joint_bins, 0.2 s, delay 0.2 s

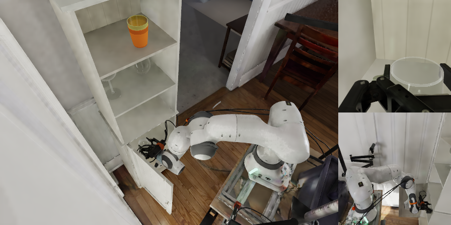R joints 31 96 -7 -74 -145 110 1, 661 186 101, 99 -3 -16, -3 -100 0, 72. Camera 99 598 1385, 37 -46 -81, -78 -63 0

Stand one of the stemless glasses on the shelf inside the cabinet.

128 128 128 128 128 128 128 254
